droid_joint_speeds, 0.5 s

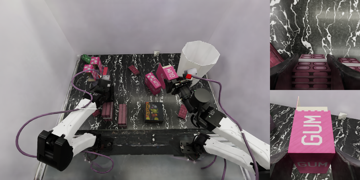R joints 47 50 43 9 25 2, 278 -111 332, 93 37 3, 37 -93 -3, 54. L joints -19 65 45 -34 -14 -17, 272 250 123, 62 6 -79, 7 -100 -2, 48. Camera -103 45 850, 51 4 -86, 3 -100 -2

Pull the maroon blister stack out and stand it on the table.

[-0.52, 0.07, 0.17, -0.04, -0.49, 0.01, 0.85, 0.02, 0.00, -0.21, 0.23, 0.03, 0.02, 0.96]
